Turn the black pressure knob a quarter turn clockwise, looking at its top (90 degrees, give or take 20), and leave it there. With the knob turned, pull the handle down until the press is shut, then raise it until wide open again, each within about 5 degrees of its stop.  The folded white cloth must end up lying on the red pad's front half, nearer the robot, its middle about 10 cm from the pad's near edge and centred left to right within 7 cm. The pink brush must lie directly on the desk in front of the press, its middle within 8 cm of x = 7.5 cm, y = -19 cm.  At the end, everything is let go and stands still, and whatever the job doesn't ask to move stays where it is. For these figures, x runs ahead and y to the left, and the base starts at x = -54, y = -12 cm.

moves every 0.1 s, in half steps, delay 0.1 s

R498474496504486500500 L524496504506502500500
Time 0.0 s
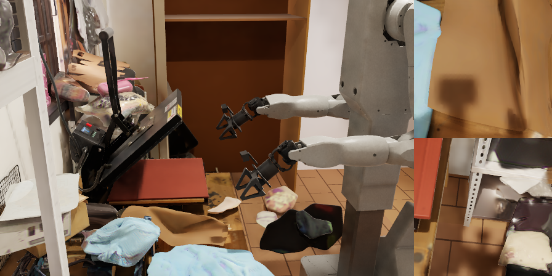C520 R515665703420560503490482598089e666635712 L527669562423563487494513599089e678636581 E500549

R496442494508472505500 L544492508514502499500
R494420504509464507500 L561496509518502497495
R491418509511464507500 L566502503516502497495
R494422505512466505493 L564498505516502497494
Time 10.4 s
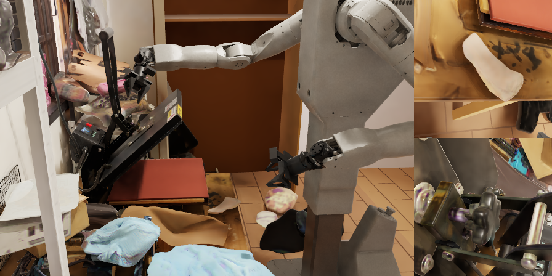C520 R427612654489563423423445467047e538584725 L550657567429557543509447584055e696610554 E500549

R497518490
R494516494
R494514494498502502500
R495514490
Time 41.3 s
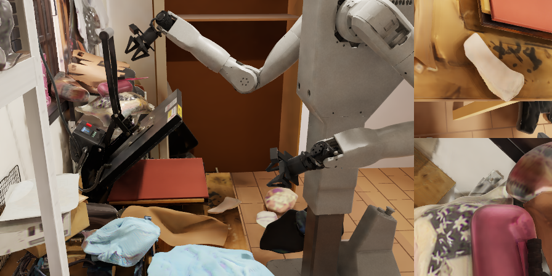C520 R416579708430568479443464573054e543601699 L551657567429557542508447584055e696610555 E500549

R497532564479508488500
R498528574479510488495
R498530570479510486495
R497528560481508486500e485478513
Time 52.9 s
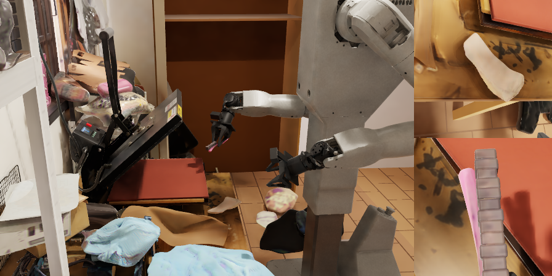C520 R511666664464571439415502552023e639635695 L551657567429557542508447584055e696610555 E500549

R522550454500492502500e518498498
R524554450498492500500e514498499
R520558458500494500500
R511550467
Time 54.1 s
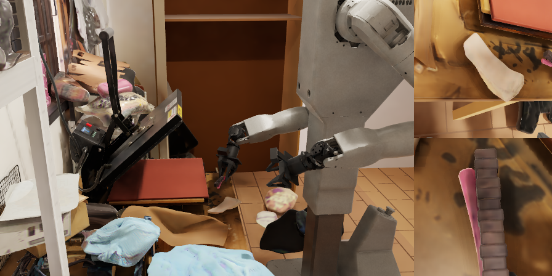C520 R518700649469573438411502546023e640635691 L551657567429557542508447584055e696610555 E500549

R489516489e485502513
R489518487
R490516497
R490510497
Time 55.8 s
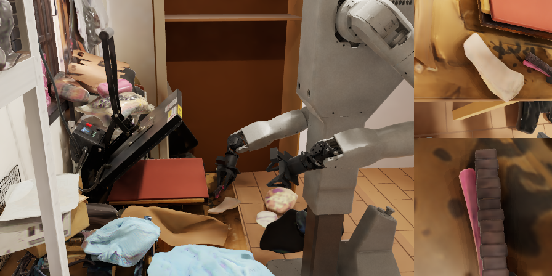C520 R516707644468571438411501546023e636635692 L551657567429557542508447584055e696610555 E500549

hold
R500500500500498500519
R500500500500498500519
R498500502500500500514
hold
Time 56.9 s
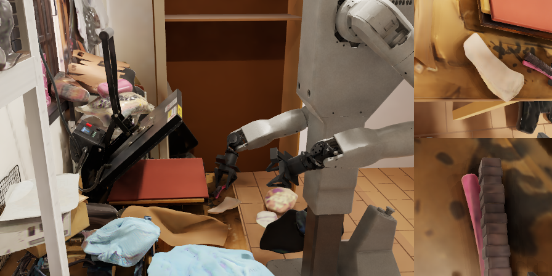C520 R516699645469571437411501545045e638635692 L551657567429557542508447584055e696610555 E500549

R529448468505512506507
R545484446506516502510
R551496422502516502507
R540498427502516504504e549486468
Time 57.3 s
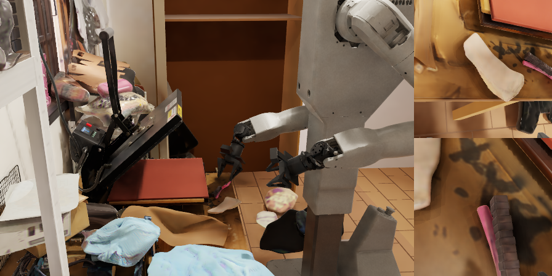C520 R521693637460572444416495554056e647633689 L551657567429557542508447584055e696610555 E500549

R536496435502516504508e544486480
R525500466502508502507e521494508 Le498500498
R506500497502506500505e504500524 Le498500498
R499500510e490504541 Le498500498
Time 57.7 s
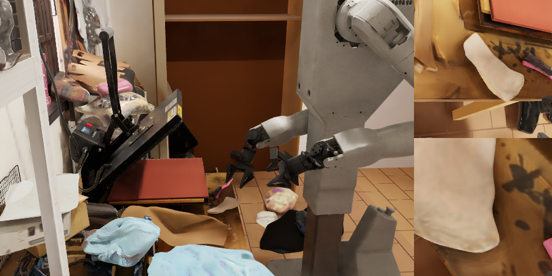C520 R528694627456572447420494559063e654631685 L551657567429557542508447584055e696610555 E500549

R505498488504506504500
R507498485504506504500e507498509 Le498500498
R510496477e498500518 Le498500498
R507498491e491502533 Le500500500
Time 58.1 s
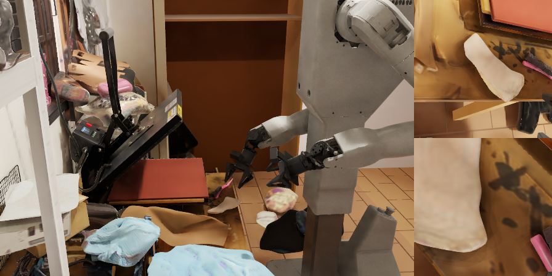C520 R528693623453572449421492561063e653632690 L551657567429557542508447584055e696610555 E500549

R495500512e484504541 Le498500500
R502500496504506504500
R505498486502504504500e501500506 Le498500500
R510494473498504500500
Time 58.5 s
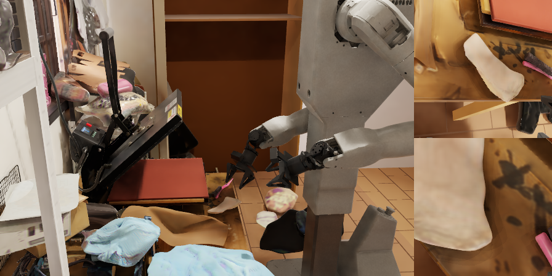C520 R527693626449572453424488564063e652632694 L551657567429557542508447584055e696610554 E500549

R511500485498500498507e494500518 Le500500500
R502500500500502500507e487502531 Le500500500
R501502506e482502543 Le500500500
R507502491504504500500
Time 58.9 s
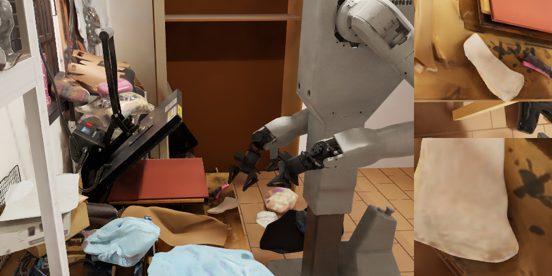C520 R530693623450572451424491564069e652632695 L551657567429557542508447584055e696610554 E500549

R505498488e495500510 Le498500500
R507498487e490502519 Le498500500
R505498492e483502535 Le498500500
R502500494502504502500
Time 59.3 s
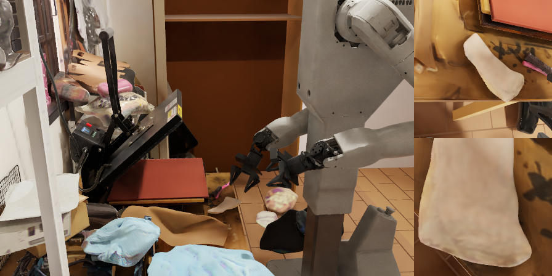C520 R532693619450572452424491564069e651632698 L551657567429556542508447584055e696610554 E500549

Re493500513 Le500500500
R506502495e488500523 Le500500500
R513502485500502500500
R506504497e493500515 Le498500500
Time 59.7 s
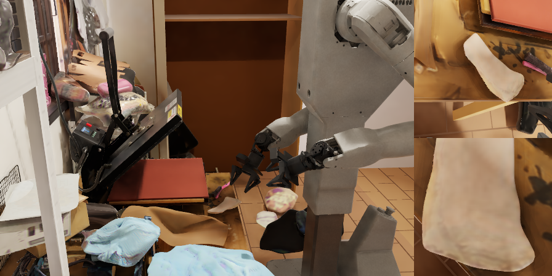C520 R532693618448572453426490566069e649632701 L551657567429556542508447584055e696610554 E500549

R502502500e484500523 Le500500500
R507502493
R504502498e489500515 Le498500500
R504502500e486500521 Le498500500
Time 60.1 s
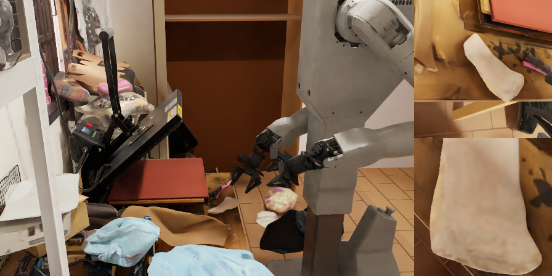C520 R531692618446571455427488567069e648632704 L551657567429556542508447584055e696610554 E500549

R506504495502502500500
R504504498e487500517 Le498500500
R508504495502504500500
R509502493e489500515 Le498500500
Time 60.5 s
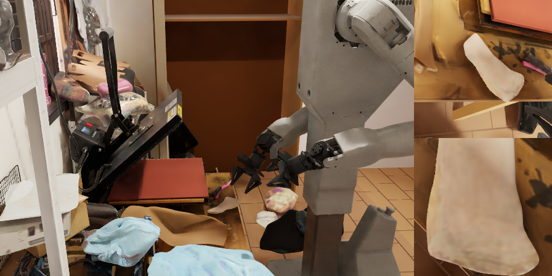C520 R532692616446571455428488568069e646632705 L551657567429556542508447584055e696610554 E500549

R506504495
R508506497e489500515 Le498500500
R504504500e482500521 Le498500500
R506504497502502498500
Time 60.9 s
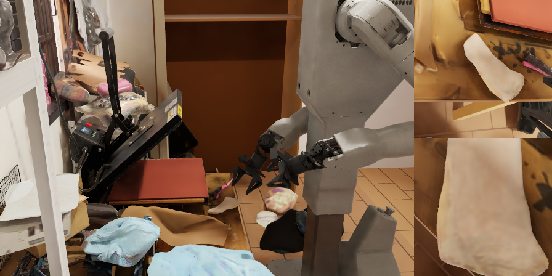C520 R533692614445571456428487569069e645632707 L551657567429556542508447584055e696610554 E500549

R504504502e487500517 Le500500500
R508504495
R508504495e487500513 Le498500500
R506504499502502500500
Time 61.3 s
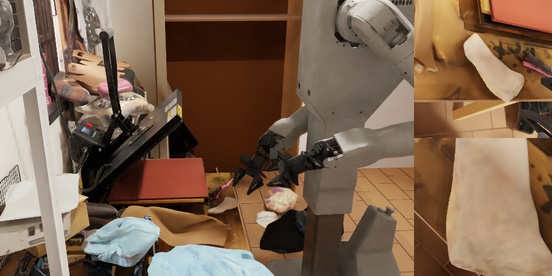C520 R533692614445571457429487569069e643633708 L551657567429556542508447584055e696610554 E500549

R506506501
R506506501
R508506501
R506506501
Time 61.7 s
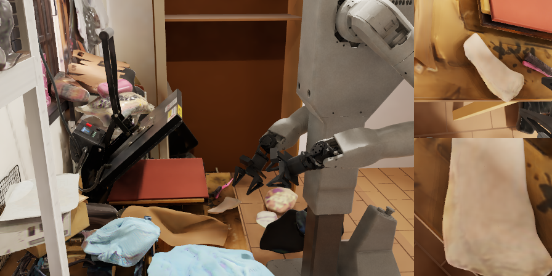C520 R533692614444571458430486570069e643633709 L551657567429556542508447584055e696610554 E500549

R508506501
R506504501
hold
hold
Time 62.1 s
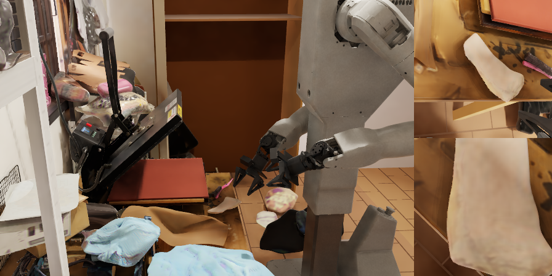C520 R534693614444572458430486570069e642633708 L551657567429557542508447584055e696610554 E500549

hold
R481516482
R463528465
R466520471e460510473 Le498500498
R469504467
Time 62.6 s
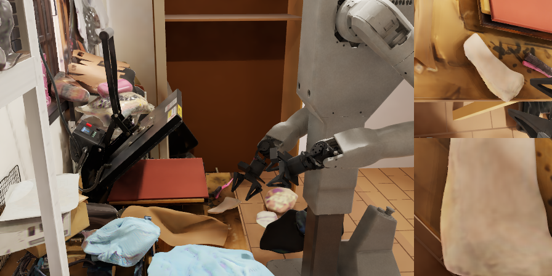C520 R530698611445573460430486570069e638634705 L551657567429556542508447584055e696610554 E500549

R469512467
R466528471
R470526471
R480510476
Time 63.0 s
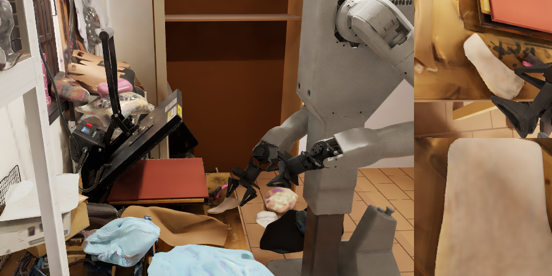C520 R525703606445573459429486569069e633635701 L551657567429557542508447584055e696610554 E500549

R483508483
R489514489
R493520491
R497512494
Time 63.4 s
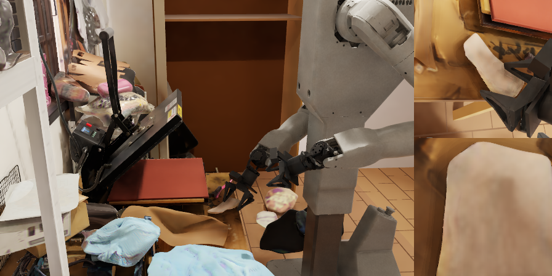C520 R523705604445573459430486570069e630636697 L551657567429556542508447584055e696610554 E500549

R495508492
R497512492
R499516494
R499520494
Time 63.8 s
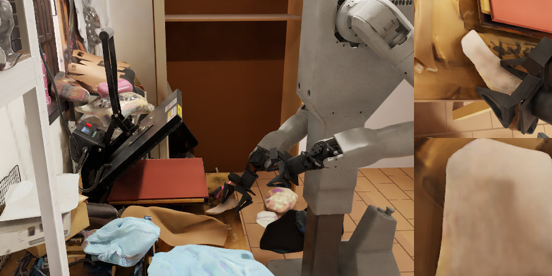C520 R521705603443571458430485570069e628636696 L551657567429557542508447584055e696610554 E500549

R502518498e488500503 Le498500500
R502516500
R506514499500500496460
R506514502500500498460
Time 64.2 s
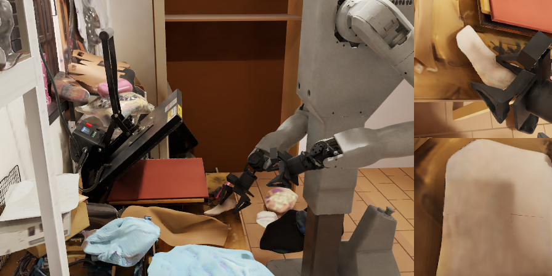C520 R519705601442570458431484570057e626636695 L551657567429556542508447584055e696610554 E500549

R510514501500498496460
R509518509504500496463
R507516509502500496467
R507514509502500496467
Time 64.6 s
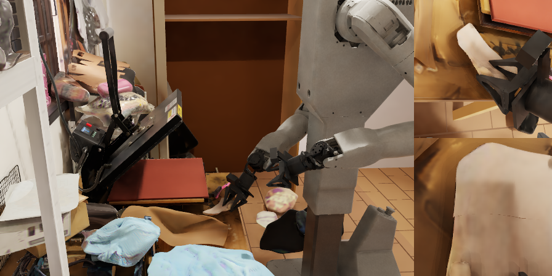C520 R519705600442570457430485570034e626636695 L551657567429556542508447584055e696610554 E500549

R507514509502500496467
R507514507
R507512507
R508512505
R508512505
R508510505
R508510505
R506510504
R505510506
R507510507
R508510505
R508510505
R508510505
R508510505
R508510505e493500509 Le498500498
R508510505e484500519 Le498500498
R532492505
R532492505e508498525 Le500500500
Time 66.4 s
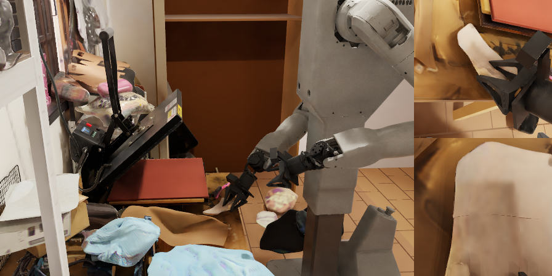C520 R520705601443571458430485570033e625636697 L551657567429557542508447584055e696610554 E500549

R524496500e498498524 Le500500500
R533476489
R531434493496500500490
R523438490e516496523 Le498500500
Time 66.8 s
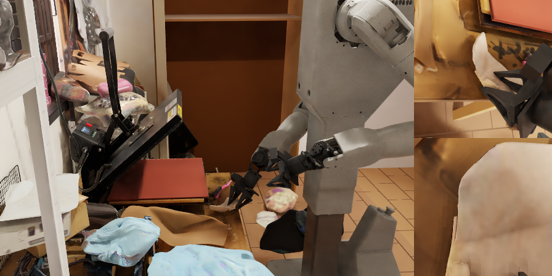C520 R528704603446574461430486570033e627635702 L551657567429557542508447584055e696610554 E500549

R506410482492502505490
R486388499491504507490
R473356508489506509490
R465368529489506509490
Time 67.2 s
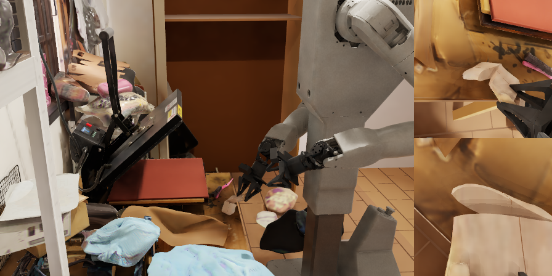C520 R531689603446574459430489571033e631634707 L551657567429556542508447584055e696610554 E500549

R464384545489506507490
R457390561489506507490
R458396567492506505490
R471426536494504505490
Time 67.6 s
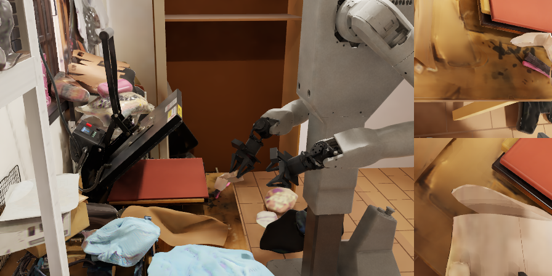C520 R525672616444573459434491574033e631633714 L551657567429556542508447584055e696610554 E500549

R484454505493502507490e489498515
R495476488494500505490e492500505
R495474484494498505490
R487472489495500508490
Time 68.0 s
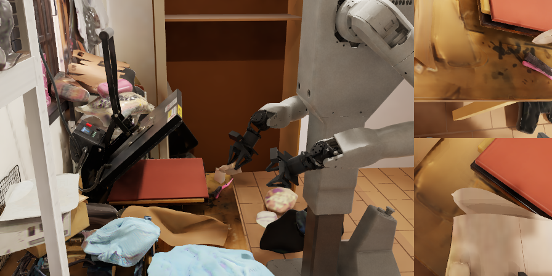C520 R525670618445573459434492574033e631632718 L551657567429556542508447584055e696610554 E500549

R487472489495500508490
R491478491496500506490
R494486496
R496492498
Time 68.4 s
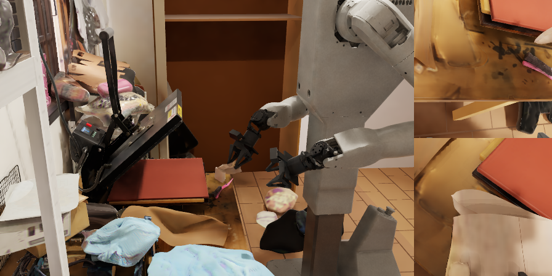C520 R524668617444571458434492575033e630632718 L551657567429556542508447584055e696610554 E500549

R498496498
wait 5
R473500514
R447502528
R429500538
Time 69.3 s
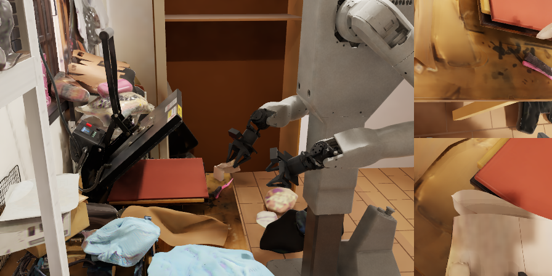C520 R520666618443570457434492574033e628632718 L551657567429556542508447584055e696610554 E500549

R424504544
R433506538
R435506535
R433504536e444490525
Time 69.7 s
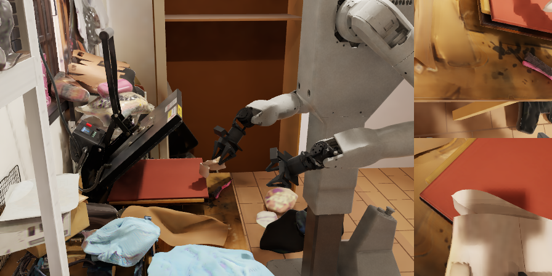C520 R506667626442570457434491575033e618631721 L551657567429556542508447584055e696610554 E500549

R431504538e440486525
R430502540
R433504538
R431504538
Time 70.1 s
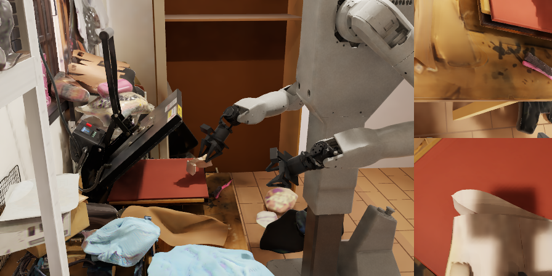C520 R493667633442570458434491575033e608629725 L551657567429556542508447584055e696610554 E500549

R435504537
R429512528
R426524518
R453524508e456490498
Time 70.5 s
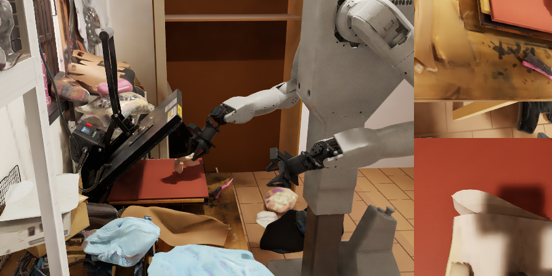C520 R479670639442570458435490575033e599627726 L551657567429556542508447584055e696610554 E500549

R468532493e467494491
R476544478
R495560492
R520554498
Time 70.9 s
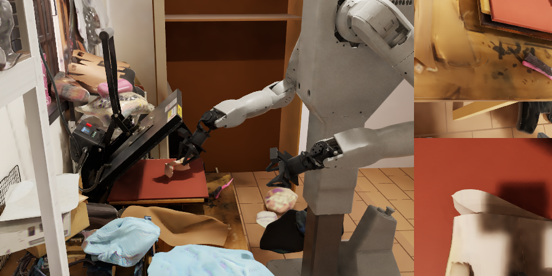C520 R473676638441569459435490576033e594627724 L551657567429556542508447584055e696610554 E500549

R528540500
R530536505
R527534508
R529532509
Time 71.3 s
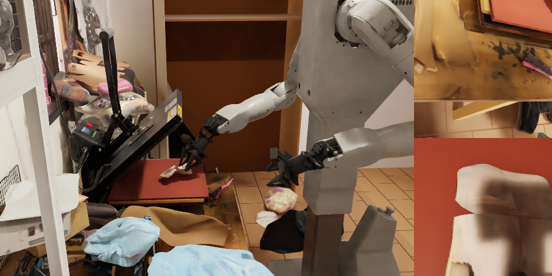C520 R477680636441568457435491575033e596628723 L551657567429556542508447584055e696610554 E500549

R527530510
R525530510502500494490
R525532512502500494490
R527534512502500494490
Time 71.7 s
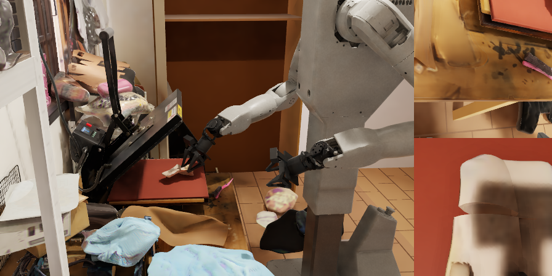C520 R478681637439567457435490575033e598628724 L551657567429556542508447584055e696610554 E500549

R529536514503500492490
R527536512505500492490
R523534512505500492490
R521534512505500492490
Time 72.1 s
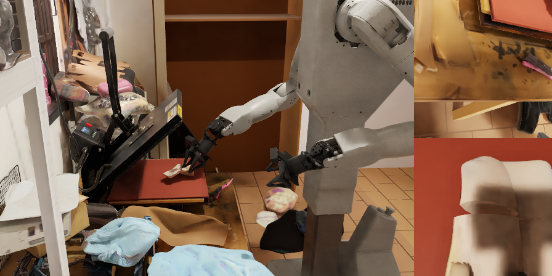C520 R479681637439566456435490575033e599628724 L551657567429556542508447584055e696610554 E500549

R521534512505500492490
R521534512505500492490
R521534512505500490490
R519530512505502492490
R519530512505502492490
R519532512505500492490
R519530510503500490490
R517530509503500490490
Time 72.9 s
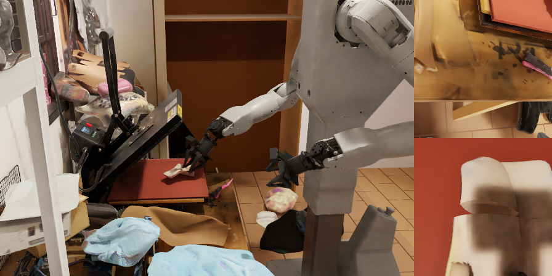C520 R480681637439566456435489575033e600628724 L551657567429556542508447584055e696610554 E500549

R517530511503500492490
R517530511505500492490
R517528509505500492490
R517528509503500492490
R517528511503500492490
R517528509505500492490
R517528509505500492490
R517528509503500492490
R517528511503500492490
R517528509505500492490
R517528509505500492490
R517528511503500492490
R524526504503500492524
R531522495505500492524
R528522496505500492522
R518522504504500494505
R531480509502500494506
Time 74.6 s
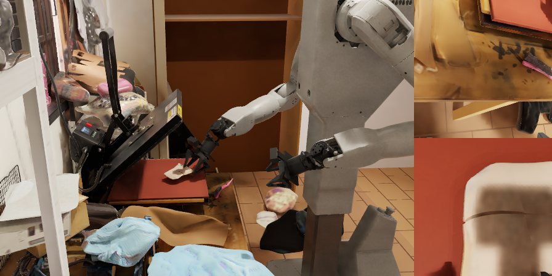C520 R482682636439567457435490575055e602628725 L551657567429556542508447584055e696610554 E500549

R553440511502500494505
R560436525500500498505
R548440530
R536452543
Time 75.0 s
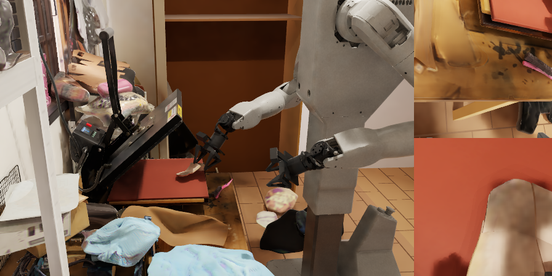C520 R495675639444571457434492574061e609627732 L551657567429556542508447584055e696610554 E500549

R538458549
R542460548
R546466548
R529474533
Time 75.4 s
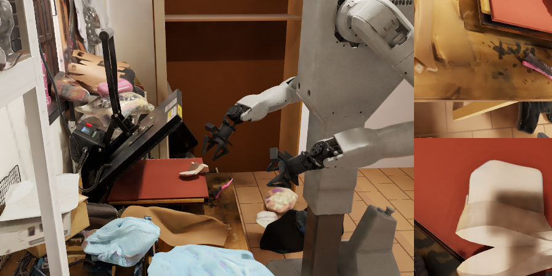C520 R504670650444571458434492575061e617622741 L551657567429556542508447584055e696610554 E500549

R528472530e518470548
R533466537e523464556
R535456541497500506500
R523470536
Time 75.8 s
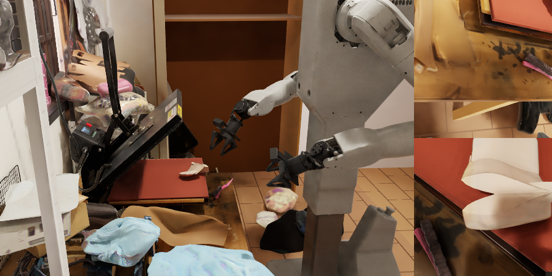C520 R511666657443571458434492575061e623617750 L551657567429556542508447584055e696610554 E500549

R524480524
R521474518496498504500
R519470514496498506500
R510474519497500506500
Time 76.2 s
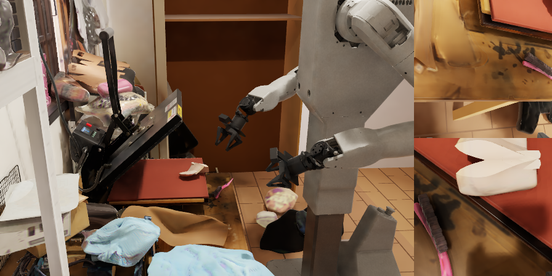C520 R517665663444572458434492575061e628612757 L551657567429556542508447584055e696610554 E500549

R507476513e502476526
R503476506e498480524
R497476508497500506500
R500478504497500506500
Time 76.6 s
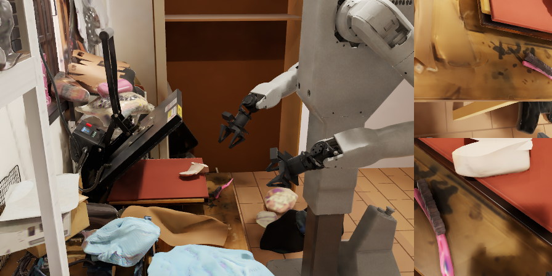C520 R520664667444572459434491575061e630608761 L551657567429556542508447584055e696610554 E500549

R502476502497500506500
R504478502
R496478500497500506500
R490480499497500506500
